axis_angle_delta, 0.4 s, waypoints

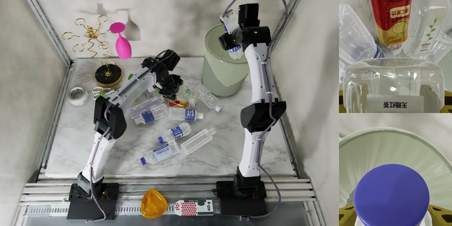R 552 -272 341, 76 3 -65, 35 -86 38, 54. L 403 -51 150, 13 -41 -90, 85 -42 32, 44. Camera -164 -10 951, 50 0 -87, -1 -100 -1

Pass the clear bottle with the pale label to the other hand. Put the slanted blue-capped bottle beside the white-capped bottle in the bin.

right position: 5.0 -3.1 -3.0; rotation: 0.84 -0.26 -0.47 8.5; gripper: 1.3
left position: 0.4 -0.2 -0.4; rotation: -0.22 0.26 0.94 0.7; gripper: 0.0
